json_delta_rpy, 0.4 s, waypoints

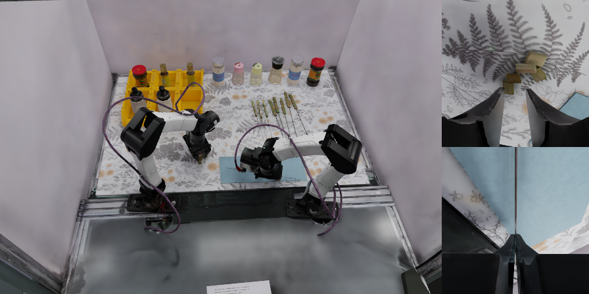R 128 -176 35, 34 -15 -93, 92 -16 36, 1. L 212 141 29, 24 12 -96, 51 -86 2, 25. Camera -593 17 1155, 61 3 -79, 4 -100 0

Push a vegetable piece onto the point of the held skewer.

{"right": {"position": {"x": 8.7, "y": 20.3, "z": 12.3}, "rotation": {"roll": -6.8, "pitch": -34.3, "yaw": -30.7}, "grip": 0.00}, "left": {"position": {"x": -7.3, "y": 5.3, "z": -12.1}, "rotation": {"roll": 0.9, "pitch": 1.0, "yaw": -0.5}, "grip": 0.29}}
